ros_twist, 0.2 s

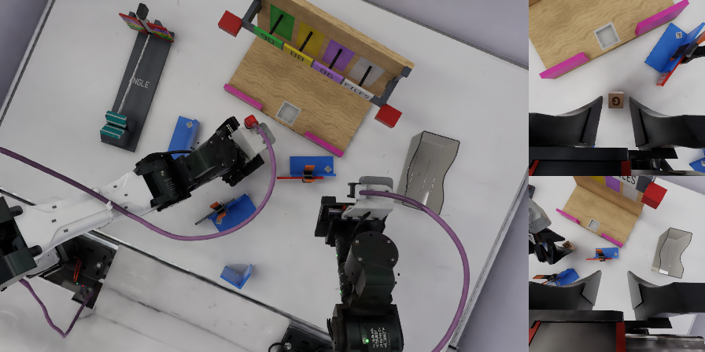R 323 -177 179, 73 28 -62, 36 -93 0, 53. L 346 32 42, 59 -39 -70, -55 -84 0, 55. Camera 288 -41 865, 3 1 -100, 39 -92 0

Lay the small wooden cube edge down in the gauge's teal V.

right_twist: {linear: {x: 0.000, y: 0.000, z: 0.000}, angular: {x: 0.00, y: 0.00, z: 0.00}}
right_gripper: {position: 0.054}
left_twist: {linear: {x: 0.004, y: 0.000, z: 0.003}, angular: {x: -0.01, y: -0.01, z: 0.00}}
left_gripper: {position: 0.054}
